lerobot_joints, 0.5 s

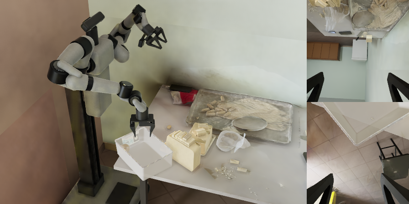R joints -69 82 -75 -125 -16 15 -70, 363 -275 266, 6 -13 -99, 92 38 0, 66. L joints 46 75 124 -137 19 -68 -81, 274 254 478, 78 -1 -63, -1 100 -3, 89. Camera 849 -1448 1317, -29 77 -56, 94 35 0
{"right_j1.pos": -69.4, "right_j2.pos": 81.8, "right_j3.pos": -75.1, "right_j4.pos": -125.3, "right_j5.pos": -15.8, "right_j6.pos": 15.2, "right_j7.pos": -70.5, "right_grip.pos": 73, "left_j1.pos": 46.2, "left_j2.pos": 74.5, "left_j3.pos": 123.8, "left_j4.pos": -137.2, "left_j5.pos": 18.6, "left_j6.pos": -67.7, "left_j7.pos": -81.3, "left_grip.pos": 99}

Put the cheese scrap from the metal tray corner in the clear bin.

{"right_j1.pos": -69.9, "right_j2.pos": 84.4, "right_j3.pos": -74.8, "right_j4.pos": -124.6, "right_j5.pos": -14.9, "right_j6.pos": 12.4, "right_j7.pos": -70.1, "right_grip.pos": 74, "left_j1.pos": 46.2, "left_j2.pos": 74.5, "left_j3.pos": 123.8, "left_j4.pos": -137.2, "left_j5.pos": 18.6, "left_j6.pos": -67.7, "left_j7.pos": -81.3, "left_grip.pos": 99}
